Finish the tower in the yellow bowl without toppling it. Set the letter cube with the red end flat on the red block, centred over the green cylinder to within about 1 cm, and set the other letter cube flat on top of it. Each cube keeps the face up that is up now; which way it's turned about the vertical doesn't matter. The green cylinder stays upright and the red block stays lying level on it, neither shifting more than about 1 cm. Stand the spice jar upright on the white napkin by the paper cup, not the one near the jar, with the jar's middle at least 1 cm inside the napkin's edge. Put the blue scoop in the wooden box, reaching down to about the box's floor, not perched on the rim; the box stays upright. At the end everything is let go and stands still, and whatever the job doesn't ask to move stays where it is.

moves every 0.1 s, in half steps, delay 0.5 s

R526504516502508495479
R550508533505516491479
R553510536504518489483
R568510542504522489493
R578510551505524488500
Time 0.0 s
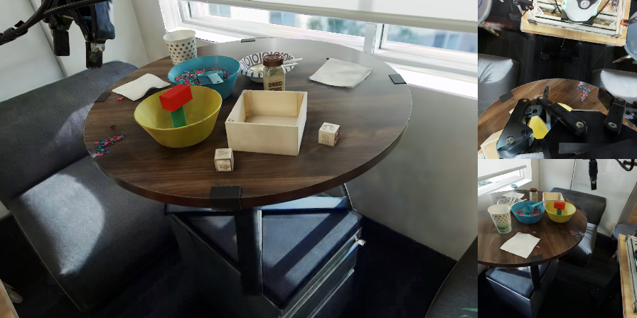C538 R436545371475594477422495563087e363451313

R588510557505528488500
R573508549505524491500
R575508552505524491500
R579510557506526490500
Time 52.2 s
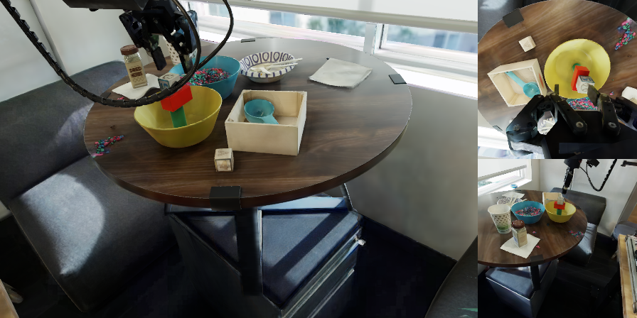C538 R470558389507599515410500544057e372452316

R549554440498470501500
R544558449498474501500
R537550462500478500500
R530546474499484498500
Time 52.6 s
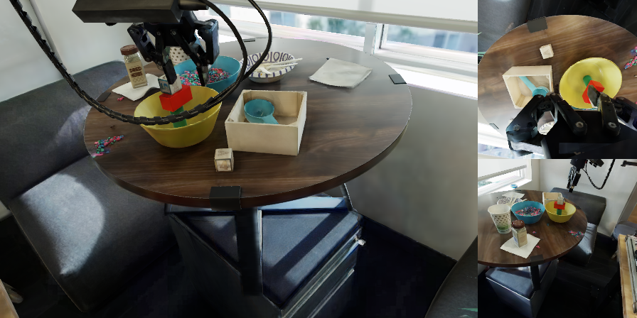C538 R478561375505598517404500527057e375453316

R522542482499488498500
R519538488500492496500
R517534489500494496500
R517528489500496496500
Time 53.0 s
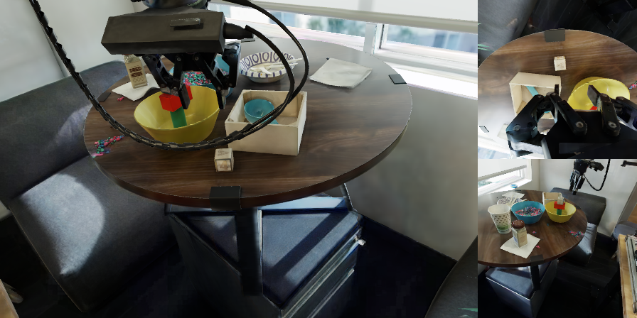C538 R483568368501599517401499514057e379454320

R514524488500496496500
R514522488
R514522488503498496500
R514522488503498496500
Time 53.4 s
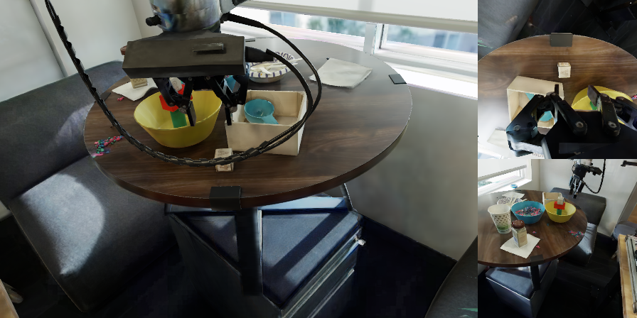C538 R484574367500599517400498508057e383455323

R514518488
R513512491
R512506492
R513502494
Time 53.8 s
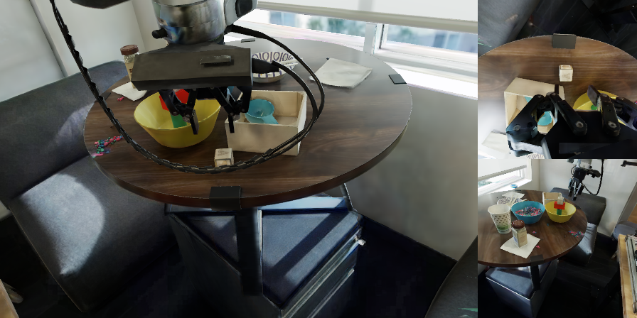C538 R484576367499599517400498506057e384456324

R513502494
R511502495
R508504494
R505504496
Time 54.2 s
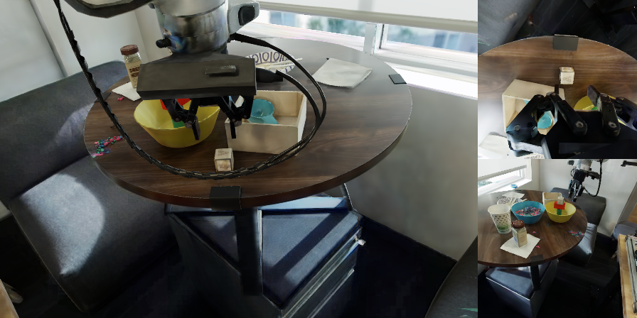C538 R484578366499599517400498505057e385456325

hold
hold
R496500502
R495500503
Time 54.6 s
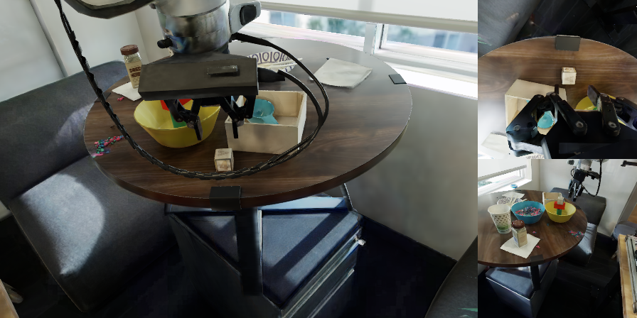C538 R486578365500598517400499505057e385456325

R496500502
hold
hold
hold
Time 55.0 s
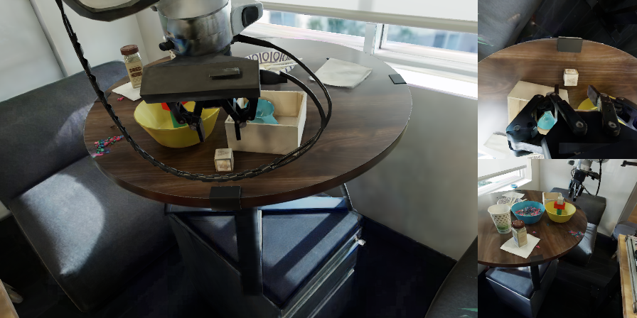C538 R486578365501598517400500505057e386457326

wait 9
R498518501
R498536501500498500500
R499546498
R503552496
R507548496
R510542497
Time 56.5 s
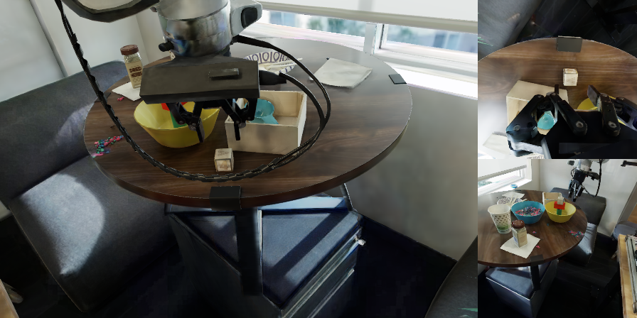C538 R486579365501598518400500506057e386457326

R511536499
R511532499
R508526498
R508524498
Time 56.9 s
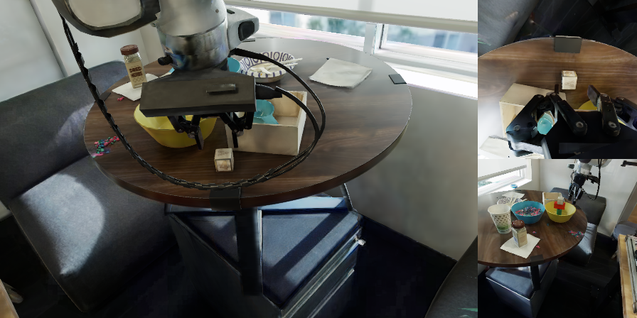C538 R485585366501598518400500506057e387458328

R508524498
R508524498
R508520498
R508516498
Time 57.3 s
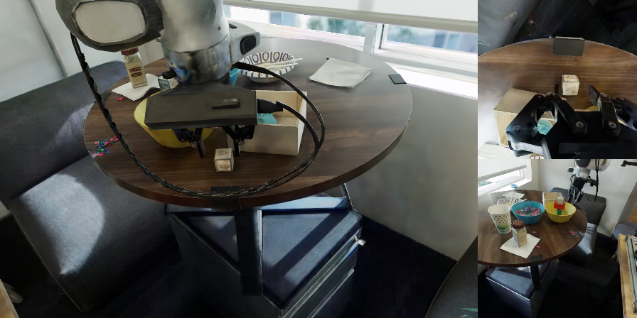C538 R485588366501598518400500506057e389459329

R508512498
R508510498
R508508498
R507506501
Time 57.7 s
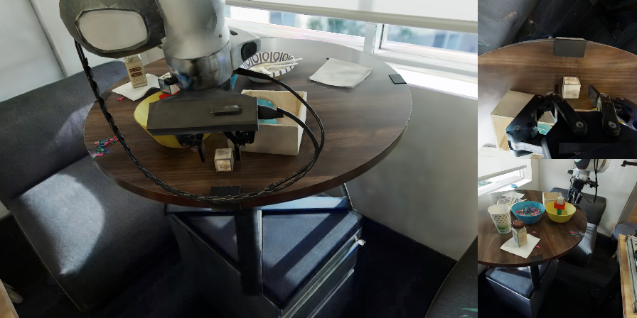C538 R485590365501598518400500506057e390459330

R508502503
R506498504
R505498502
hold
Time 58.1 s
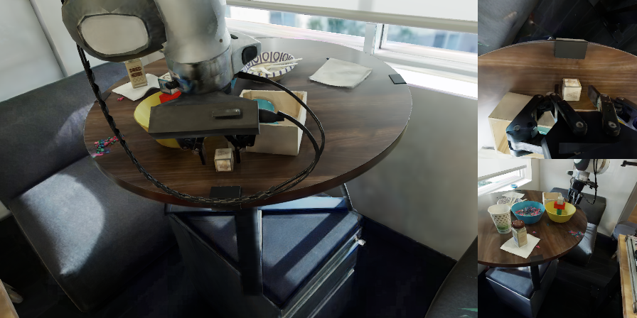C538 R485591365501598518400500505057e391460331

hold
hold
hold
hold
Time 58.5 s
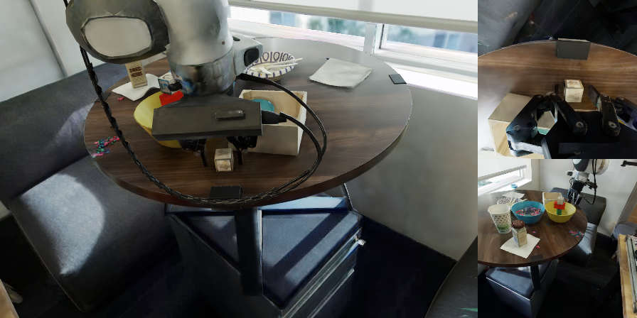C538 R486592365501598517400500504057e391460331

R498498501500500500460
R497498499500500500460
R497498499500500500460
R497498499500500500460
R497498499500500500466
R496500500500500500471
